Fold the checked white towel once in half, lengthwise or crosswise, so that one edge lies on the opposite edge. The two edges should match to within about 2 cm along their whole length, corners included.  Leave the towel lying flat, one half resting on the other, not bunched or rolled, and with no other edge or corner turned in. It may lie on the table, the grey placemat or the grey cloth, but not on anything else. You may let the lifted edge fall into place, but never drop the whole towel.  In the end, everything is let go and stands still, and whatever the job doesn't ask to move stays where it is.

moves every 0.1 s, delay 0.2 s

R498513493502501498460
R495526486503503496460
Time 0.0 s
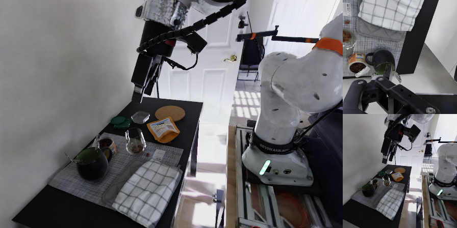C533 R478552340464591479488473404088e619473353

R493537480504505494460
R490544478505506493469
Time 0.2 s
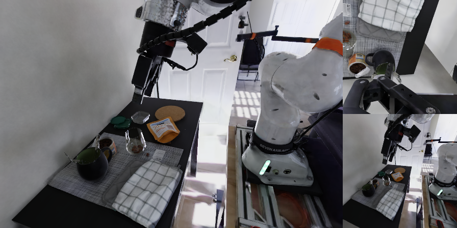C533 R478555338466592481487475404071e617472352

R489546478506506493480
R488545480506506493489
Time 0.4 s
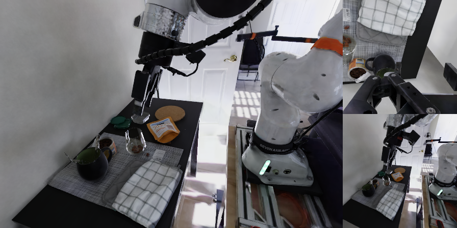C533 R477561334469593483484477404051e612470351

R487545482506506493500
R486544484507506492500
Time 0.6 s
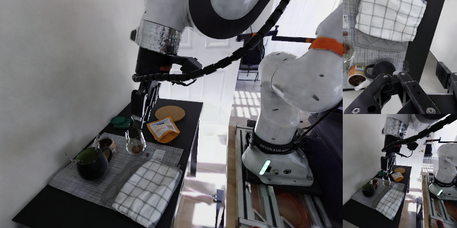C533 R477567331471595486481480404045e608469350

R485543484507506492500
R484542483507507492500
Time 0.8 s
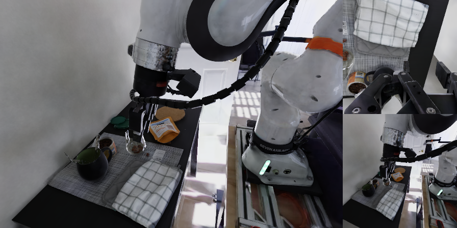C533 R476575327475596491477485404045e600466348

R483543481506507492500
R483543481506507492500
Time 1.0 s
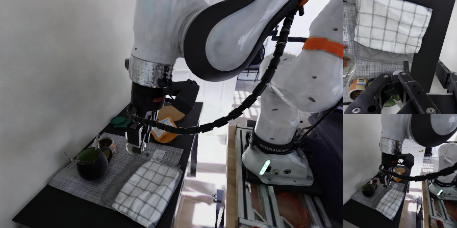C533 R476582325479598495474490404045e593465346

R483544481506507491500
R483545481505507491500
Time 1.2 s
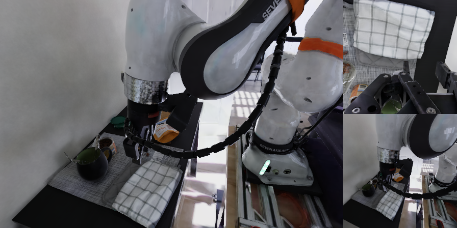C533 R475587323482598499471493405045e587464345

R482545480505508491500
R483547480505508490500
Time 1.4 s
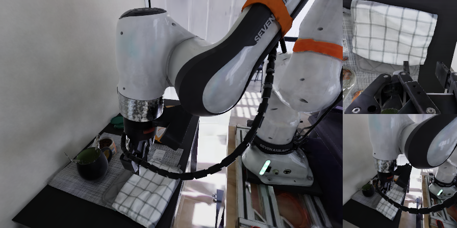C533 R474595320487599505467500406045e575464345

R484548480505509489500
R485548481505509488500
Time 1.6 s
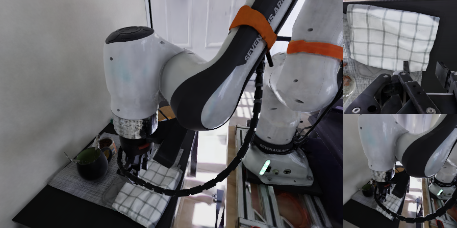C533 R473600318490599508465504407045e568465347

R486549484506509488500
R486549485507509488500
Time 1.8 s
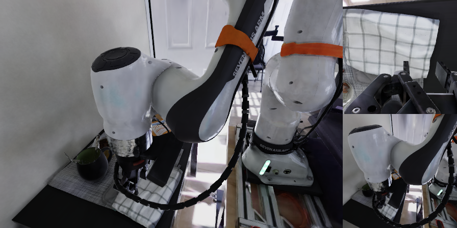C533 R472607316495599511461508408045e557467349

R488547487507509488500
R489535490506507491500
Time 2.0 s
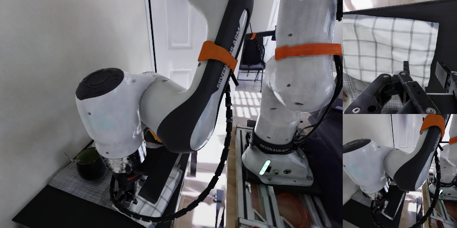C533 R472614314501599514458513410045e546471352

R489530494504504495500
R490525497503502498500
